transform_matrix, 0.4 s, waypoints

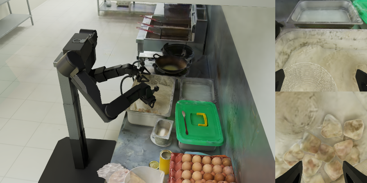R 468 -41 140, 19 20 -96, 71 -70 0, 56. L 440 229 202, 93 -2 -37, -3 -100 -2, 99. Camera 549 -1548 1284, -9 82 -56, 99 11 0
right matrix: 0.673 0.714 0.192 0.468 0.685 -0.700 0.201 -0.041 0.278 -0.003 -0.961 0.140; gripper: 0.056
left matrix: 0.373 -0.025 0.928 0.440 -0.028 -0.999 -0.016 0.229 0.928 -0.020 -0.373 0.202; gripper: 0.099

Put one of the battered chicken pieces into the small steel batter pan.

right matrix: 0.262 0.963 0.070 0.503 0.940 -0.271 0.207 -0.032 0.218 0.012 -0.976 0.113
